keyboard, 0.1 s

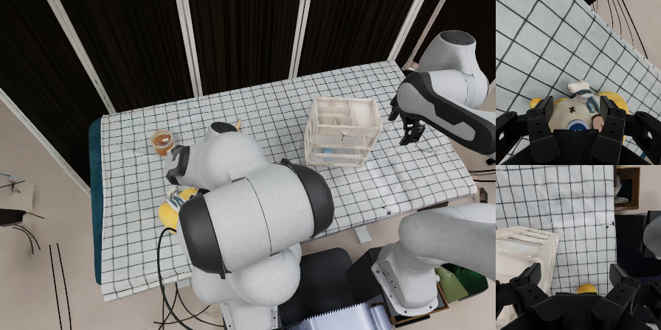R 449 803 596, -1 100 -2, 14 -2 -99, 85. L -136 997 437, -24 94 -25, -64 -35 -69, 56. Camera 1106, 0 86 51, 100 0 0

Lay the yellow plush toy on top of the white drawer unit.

L> a2 f9 s3
